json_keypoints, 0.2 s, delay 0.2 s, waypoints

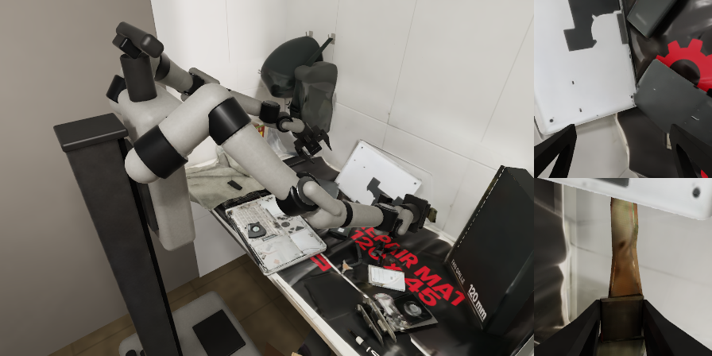R 652 -387 142, 93 0 -37, 36 15 92, 33. L 550 -23 207, 51 -34 -79, -73 32 -61, 74. Camera -199 -740 802, 48 67 -56, 81 -58 0
{"right": {"points": [540.9, -387.0, 185.7, 642.9, -391.0, 117.4, 662.1, -383.2, 165.9]}, "left": {"points": [488.6, 18.5, 302.0, 515.3, -7.6, 178.6, 583.7, -37.7, 235.6]}}

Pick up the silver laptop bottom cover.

{"right": {"points": [504.7, -390.2, 188.0, 610.1, -391.2, 127.6, 623.3, -385.7, 162.5]}, "left": {"points": [538.5, 24.7, 298.1, 577.0, -8.6, 179.5, 641.2, -33.3, 245.6]}}
